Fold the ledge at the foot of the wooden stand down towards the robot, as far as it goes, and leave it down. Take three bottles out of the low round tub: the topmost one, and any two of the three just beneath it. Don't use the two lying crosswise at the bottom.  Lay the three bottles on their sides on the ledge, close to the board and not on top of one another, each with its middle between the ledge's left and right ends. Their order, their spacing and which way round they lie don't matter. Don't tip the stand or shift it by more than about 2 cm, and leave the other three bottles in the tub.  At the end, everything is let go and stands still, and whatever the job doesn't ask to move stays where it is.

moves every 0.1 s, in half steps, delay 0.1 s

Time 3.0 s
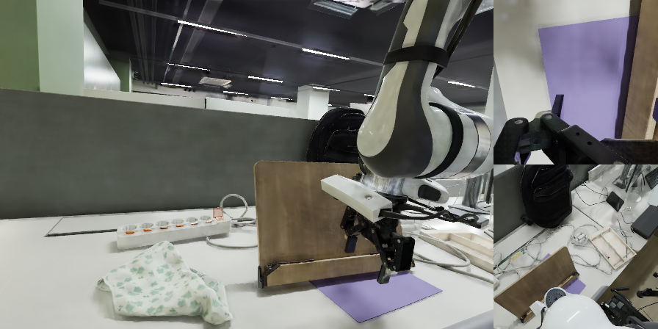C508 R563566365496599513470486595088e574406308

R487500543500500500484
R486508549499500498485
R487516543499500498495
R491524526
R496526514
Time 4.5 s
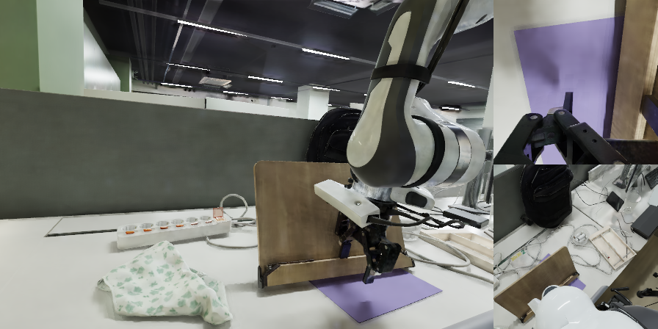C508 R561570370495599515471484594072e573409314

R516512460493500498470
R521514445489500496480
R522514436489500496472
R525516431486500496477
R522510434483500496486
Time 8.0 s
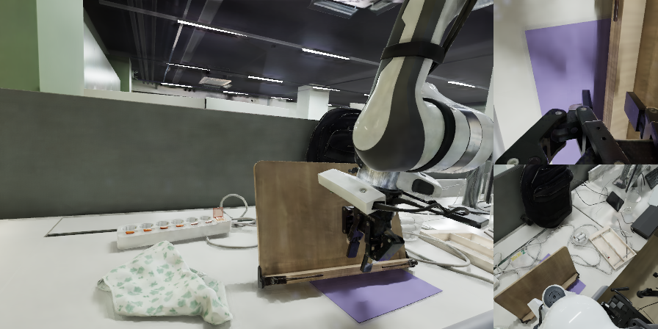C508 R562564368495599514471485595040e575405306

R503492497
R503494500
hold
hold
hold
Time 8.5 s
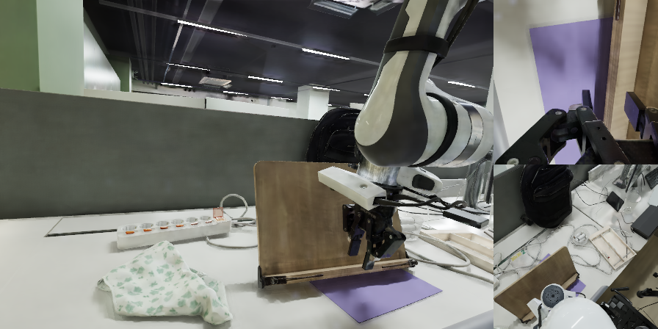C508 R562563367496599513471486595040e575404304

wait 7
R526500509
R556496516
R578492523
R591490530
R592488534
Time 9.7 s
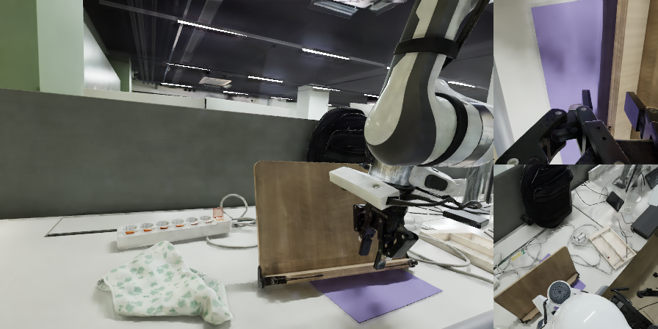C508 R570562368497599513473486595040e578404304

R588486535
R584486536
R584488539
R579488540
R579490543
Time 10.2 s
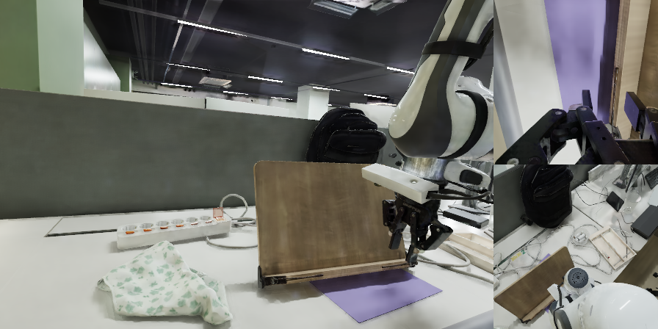C508 R589559373498599513472487595040e586403302

R577492544
R576494546
R574494550497498505500
R575494554495498504500
R574494555495498504500
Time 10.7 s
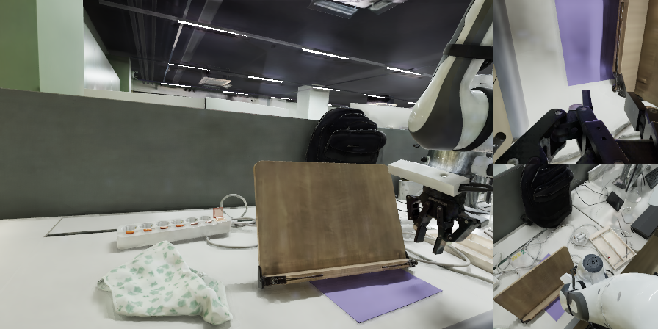C508 R605557378499599512472488595040e592404301

R576494558495498504500
R581496560495498504500
R579498561495498504500
R579498567495496504500
R577500571495496504500
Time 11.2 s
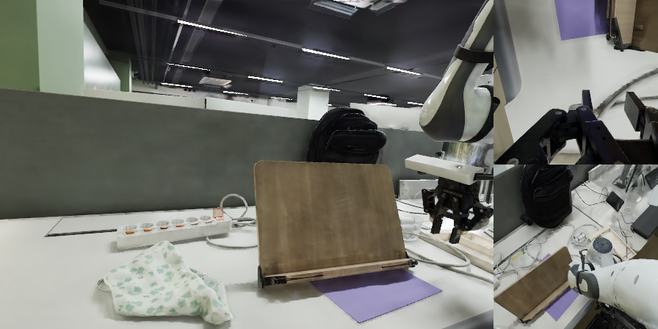C508 R621553386500600509473491596040e597407303

R574500574495496504500
R570500582495496504500
R566502589495496504500
R558502592495496504500
R548504601495496504500
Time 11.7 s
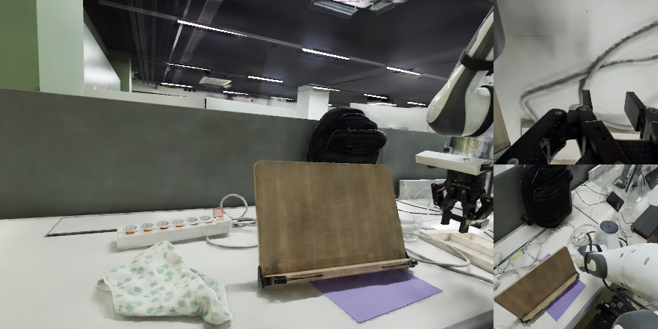C508 R634551396500600506474494596040e603412307

R536508609494496502500
R528508613496496501500
R517512618
R508514620496500501500
R504516618
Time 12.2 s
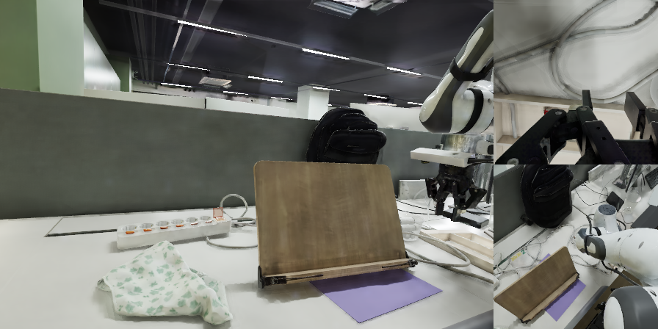C508 R641549410501600504473497596040e607419315

R495520620494500502500
R489522620
R487524614496502501500
R490524590
R490524580
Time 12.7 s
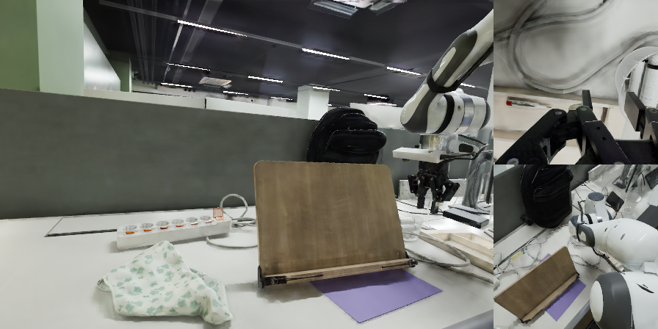C508 R640550429502600500473500596040e608431326

R489522570
R488520563
R487518559
R486518551
R487516546
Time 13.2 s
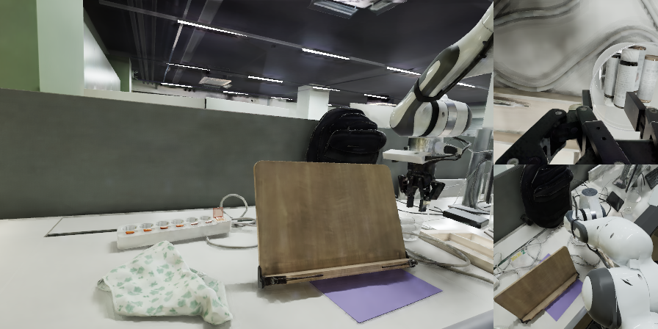C508 R639552438502600500473501596040e607439332

R487516540
R487514537
R489514536
R487514534
R489514528
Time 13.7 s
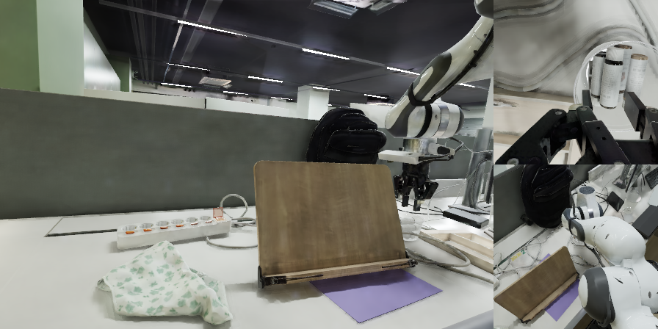C508 R638553443502600500474501596040e607443335

R490512522
R492512518
R490510516
R490510513
R489508512
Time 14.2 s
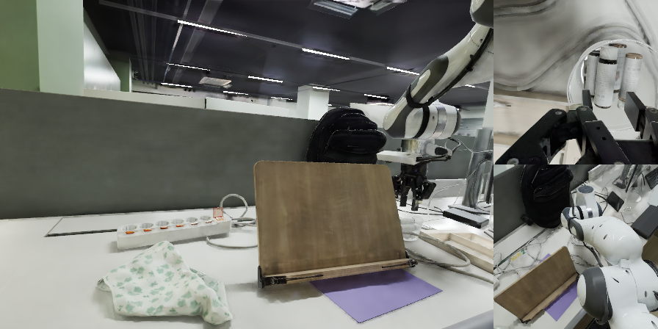C508 R638553445502600500474501596040e607446336

R492506509
R495504504
R498500501
hold
hold
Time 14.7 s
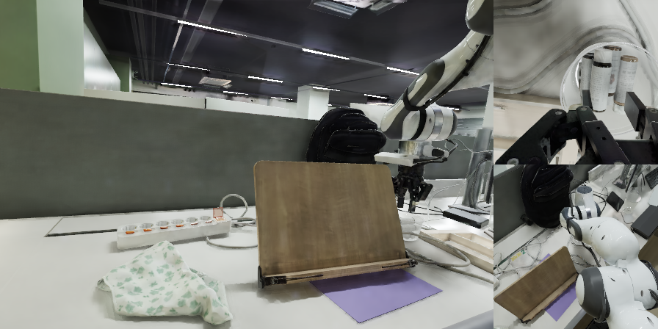C508 R637555446502600500473501596040e606448337

R496498498
R496498498
R496498498
hold
hold
hold
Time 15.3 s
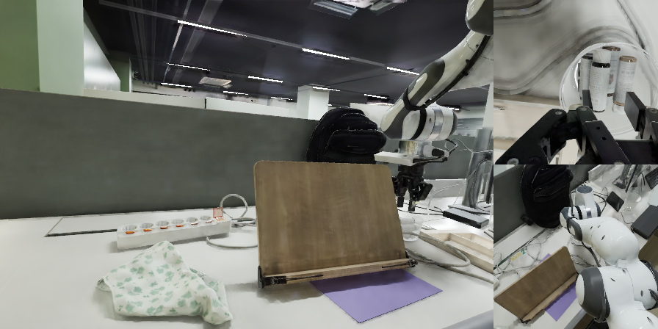C508 R637554446501600500474500597040e606448337

hold
R499520498
R498540501498502501500
R498556501
R501564504
R502558511
R503550516
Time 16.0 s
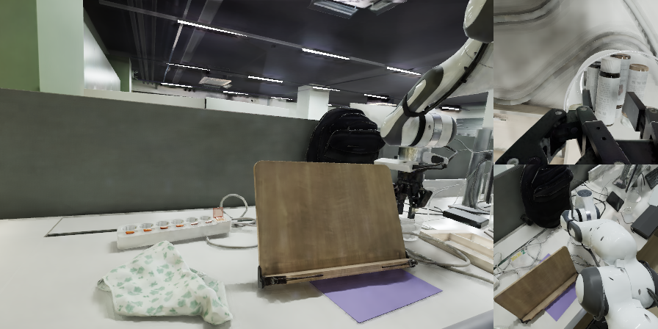C508 R636560445500600497474502597040e607450338

R503538519506502498500
R506530519507502496500
R506520519507502496500
R504514517507502496500
R504512517506502498460
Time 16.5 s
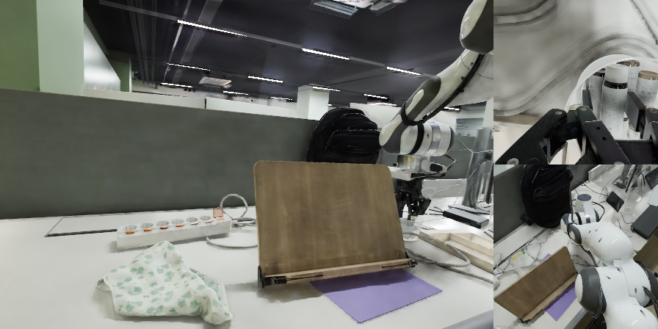C508 R636566444500600497474503597040e607454339

R503512516506500498460
R505510515506500498463
R503508513506500498472
R503484510506502498477
R504460507506502498478
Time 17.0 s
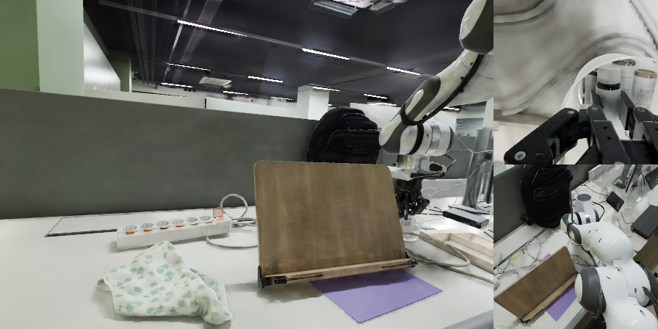C508 R636566445500600497474502597023e607453339

R504424507506502498478
R502394506
R499412498
R497442490
R494478487
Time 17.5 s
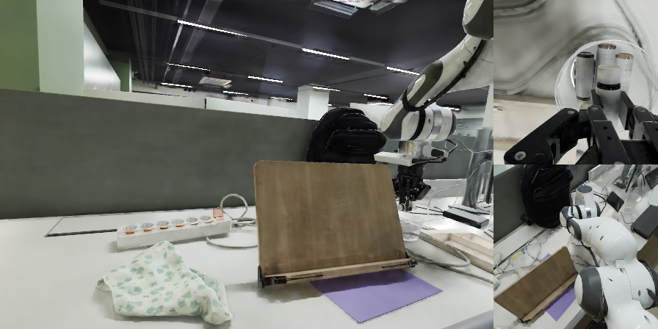C508 R637553448501600500475500597023e606449338

R493500485
R493506485
R495502488
R496498493
R499494496
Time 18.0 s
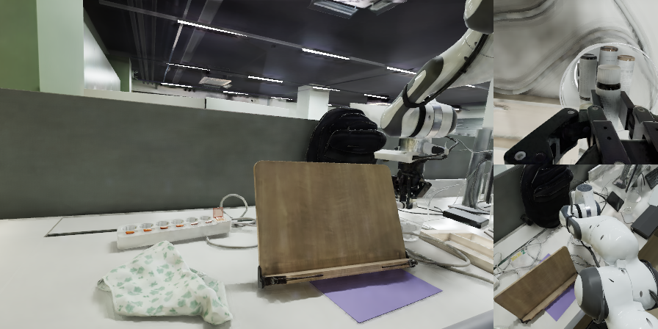C508 R637553446501600499475501597023e606447337

R500494500
R500496503
R498498504
R498502504
R498504504
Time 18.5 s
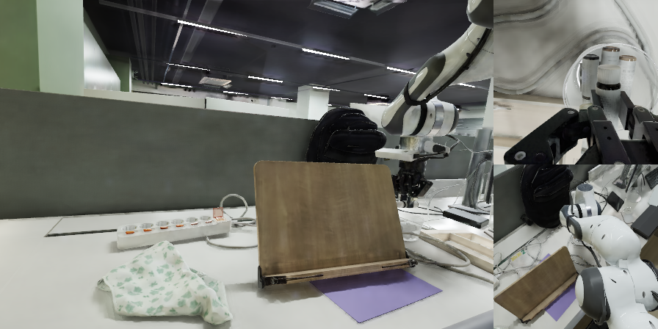C508 R637551445501600499475501597023e606445336

R500502503
hold
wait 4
R510500475
R518498450
R524496427
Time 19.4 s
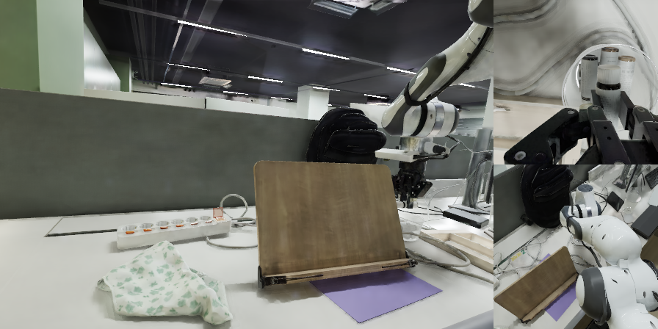C508 R637552445501600500476500597023e606444335

R525492410
R522490400
R516488396501494502490
R509488394501492502490
R507490394503492503490
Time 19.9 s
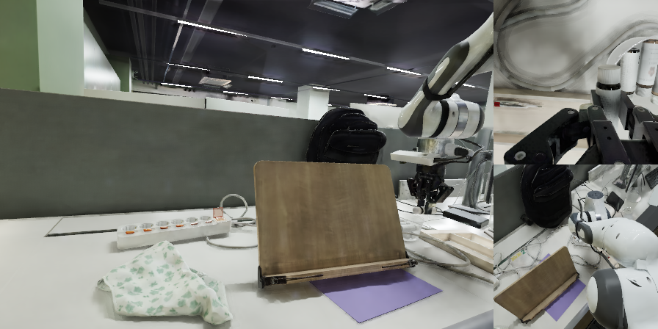C508 R643552431501600501477499597022e609434328

R500490395503492503490
R494490397505494503490
R484490398505494503490
R477490399505494503490
R466490402505494503490
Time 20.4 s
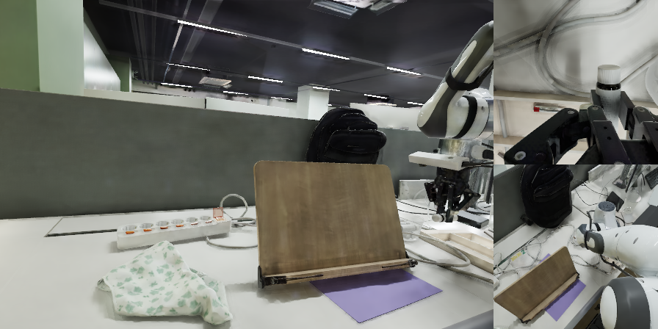C508 R644552414500600503476497597022e609423318

R457490407505494503490
R448490415507494502490
R441490422506496500490
R434492430506496500490
R431492435506496500490
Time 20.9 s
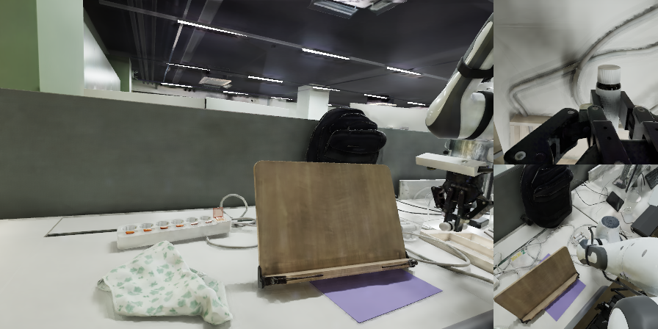C508 R635553399499600506474494596022e605414310

R429492442507496502490
R429492448507496502490
R428490453507496502490
R429490458506496500490
R428492462506496500490
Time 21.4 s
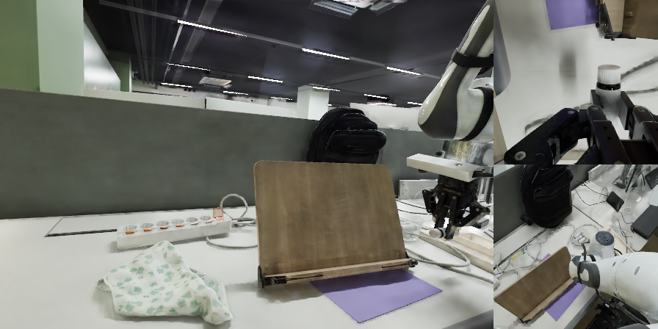C508 R621554389497600509473491596022e598408304

R426492466507498499490
R424492470507498499490
R423492474507500499490
R420492477506500500490
R419492480507500502490
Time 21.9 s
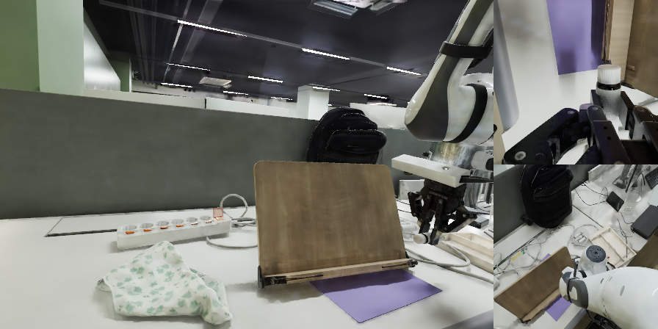C508 R606555381496599512471488595022e592404301

R419492482508500501490
R420492484507500499490
R420492484
R417492487
R417492489
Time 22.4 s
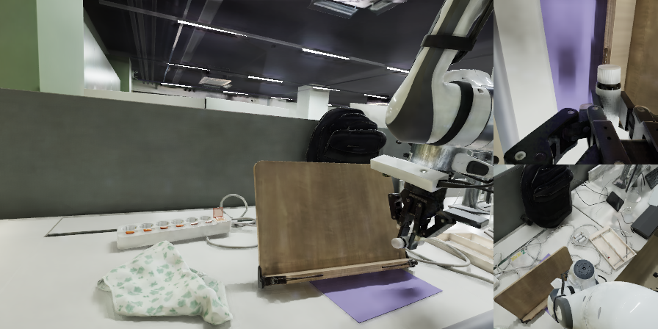C508 R590556376495599514470485594022e586402299

R417492492
R417492492
R418494494
R418494494
R420494495
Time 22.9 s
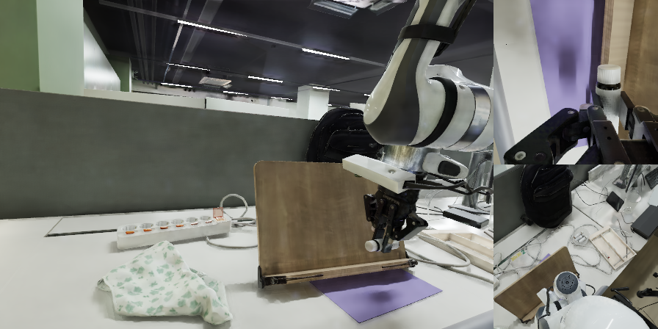C508 R573556371495599514471485595022e579401298

R421496497
R421496497
R419496498
R419496498
R418496499
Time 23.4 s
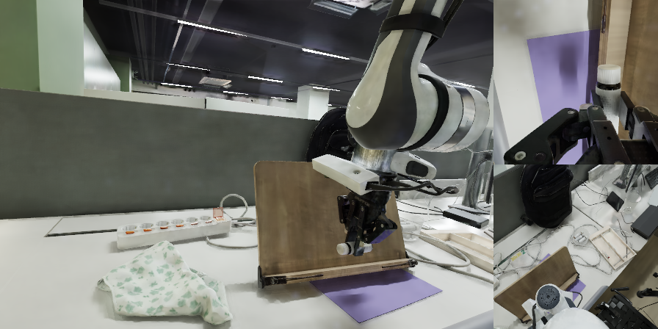C508 R556557367495599514471485595022e573401298

R419496501
R441514517
R463532534
R484544543
R494556548
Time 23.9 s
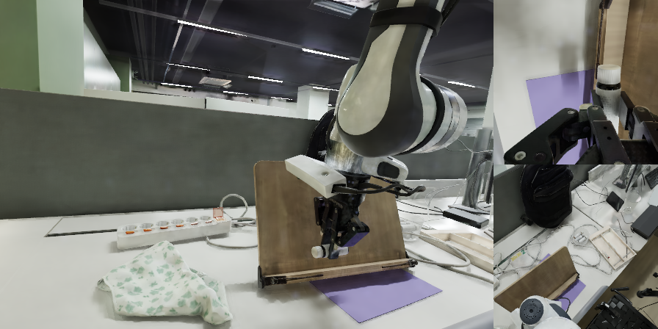C508 R544558365496599515471484594022e568402299

R497554542
R496548535
R498538531
R498530528
R498520528503498500514
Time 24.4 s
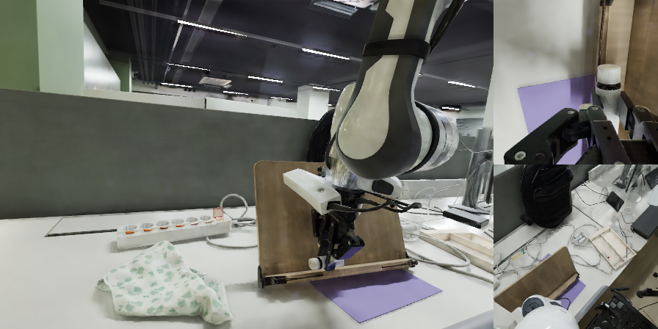C508 R544565366495599515472485595022e565406307

R498516528
R500500524
R503488521503498497496
R505460515503498497490
R506432510503498497491
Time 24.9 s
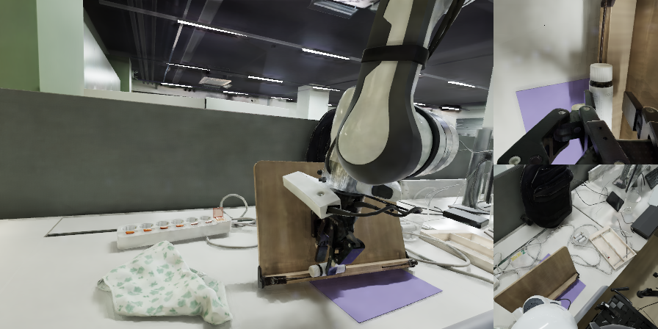C508 R544566367495599515472484595031e565406308

R508438506
R514454504
R515474503
R513488502
R510496505
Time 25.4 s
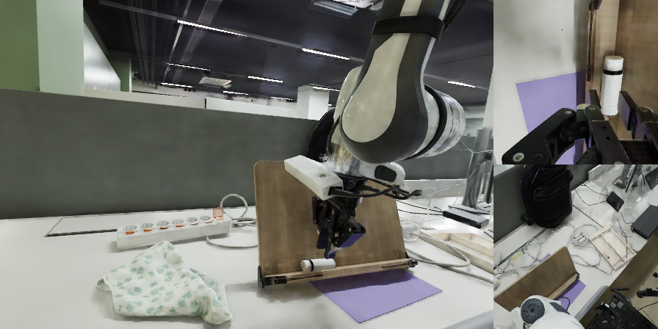C508 R543558367494598518472481594026e568402301

R509498508
R506496510
R502496511
R499496511
R499500508
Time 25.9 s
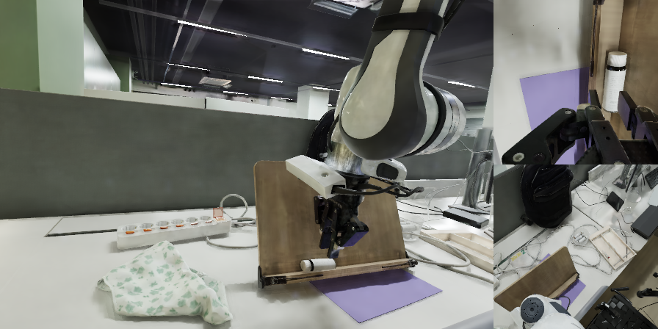C508 R545558367496599516471483594026e568402300

R498502504
hold
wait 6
R526502506
R553498513
R577496519
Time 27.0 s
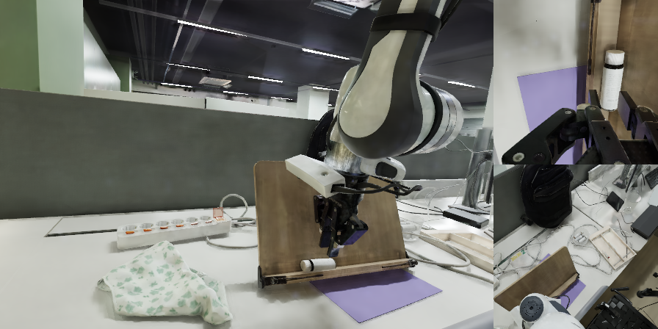C508 R545558367496599516471483594026e568402300

R589496518
R590496515
R587496512
R583496513
R583496513
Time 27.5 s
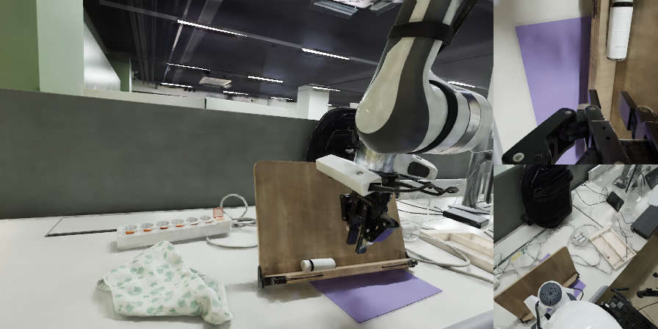C508 R563557372496599516471483594026e576402300

R581494518
R582494519
R582496522
R580496523
R580496523
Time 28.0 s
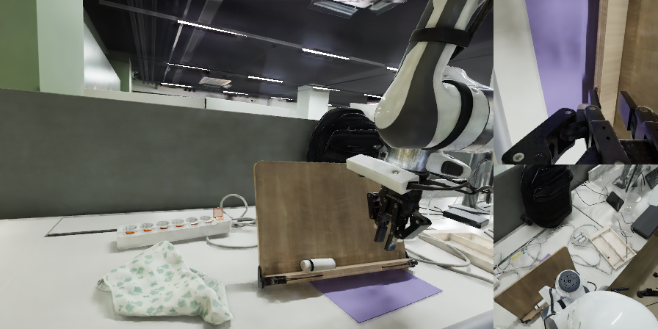C508 R579556375496599516471483594026e583402299

R580496526497500503500
R580496526
R580496529496500501500
R580496529494500500500
R581498530
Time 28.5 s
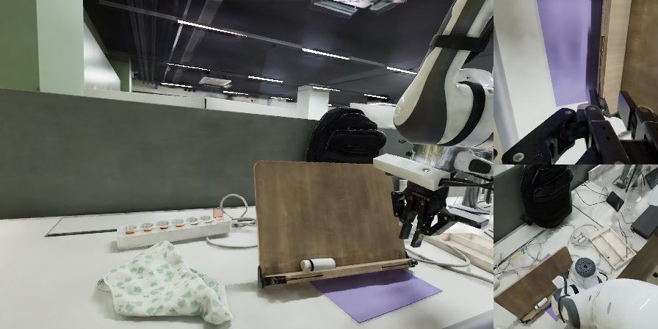C508 R595555379497599515471485595026e590403299

R585498532494500500500
R588498532
R590500534494498500500
R590500534493498498500
R589500537493498498500
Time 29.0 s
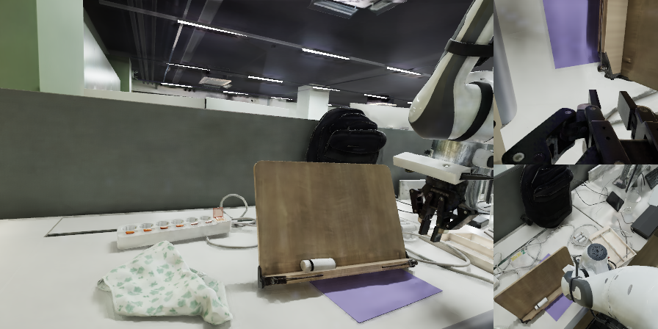C508 R609553383497599512473487595026e595405300

R589500539493498498500
R589500545495498497500
R589502548495500497500
R585502553495500497500
R581504557495498497500
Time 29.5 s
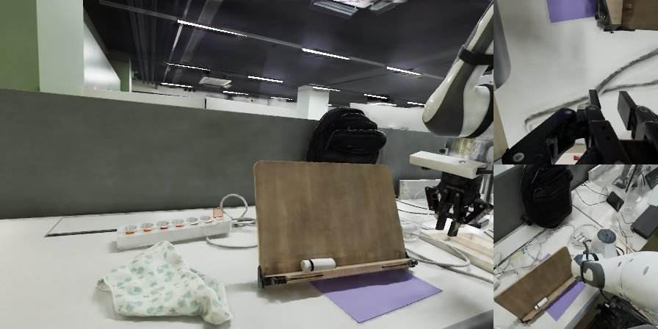C508 R626552391498600508473491596026e601409304

R574504565495498497500
R568506573493498498500
R558508582493498498500
R550510589493498495500
R538512594493498495500
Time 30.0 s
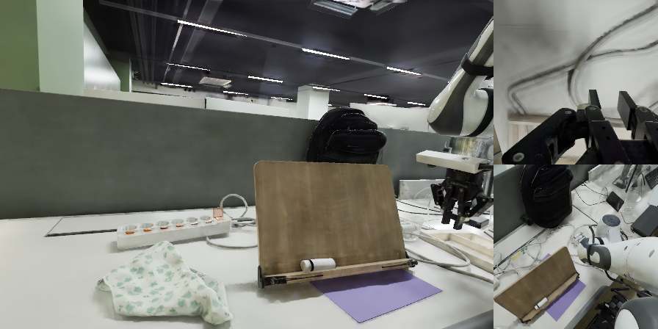C508 R637551402497600506474494596026e608415310

R530514596493500495500
R524514598493502495500
R519516599492504494500
R518518601493504492500
R514518602493504492500
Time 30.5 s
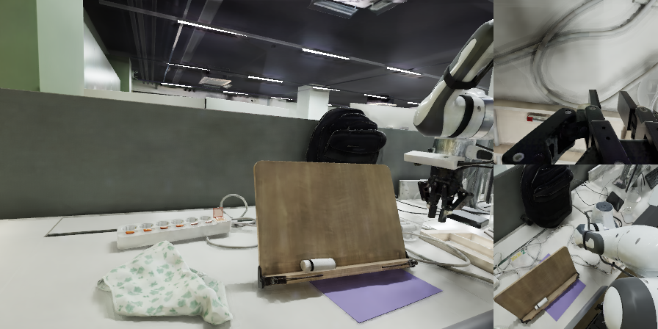C508 R639553418497600502472497596026e610425320

R514520596495504494500
R515518588496504493500
R517516575496504493500
R519512552498504491500
R519510544499504493500
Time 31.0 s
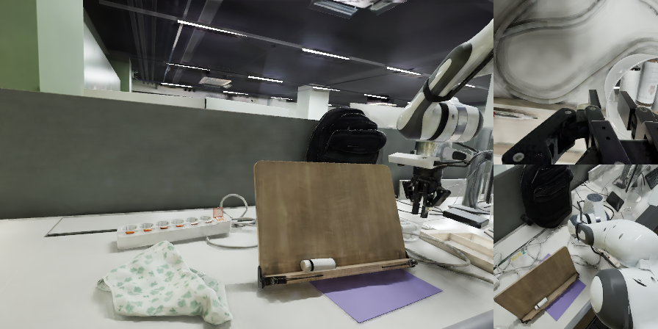C508 R638555433497600500472499596026e610436329

R518508537499504493500
R519506534498504494500
R516506531496504493500
R515506529498504491500
R513506528498504491500
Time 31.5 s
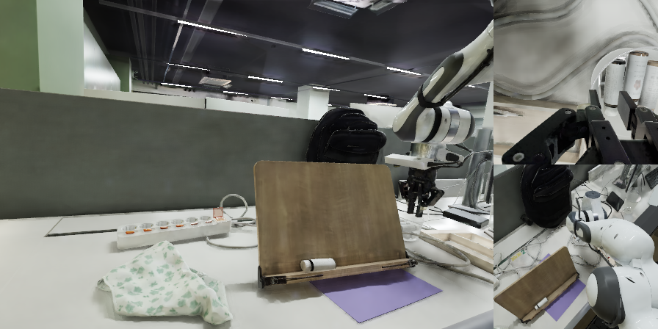C508 R639556438497600500472499596026e610442333

R513504528499504493500
R514504525499504493500
R516502518499504493500
R515502511498504491500
R514500507498504491500
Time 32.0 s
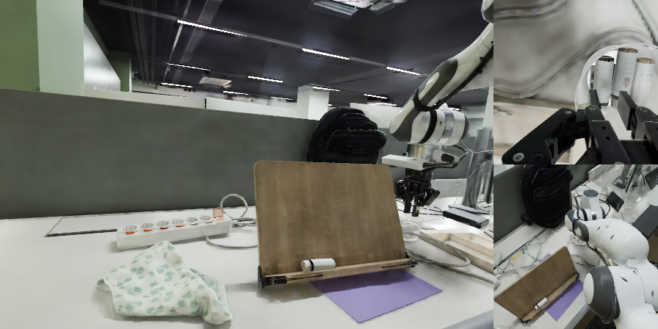C508 R639557442497600501472499596026e610446335

R512500505498504491500
R512498505498504491500
R514498504498504491500
R511498504498502494500
R507500502
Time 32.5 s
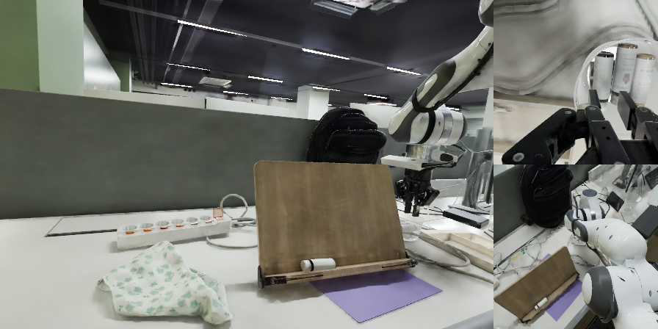C508 R640557442500600500473500596026e609447335

R504500502
hold
hold
hold
hold
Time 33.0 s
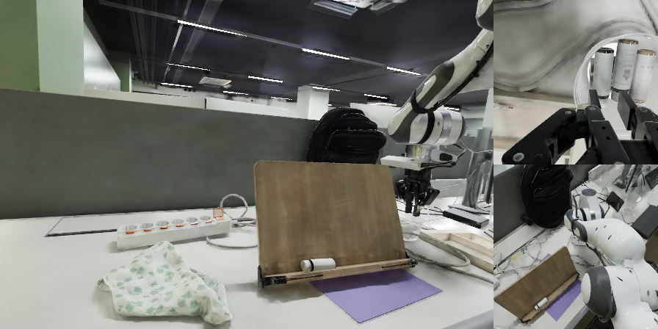C508 R641557443501600499474501596026e609448336

hold
R496526498500504500500
R494550500501508502500
R494562500501508502500
R497564505
R502548511
R503534513
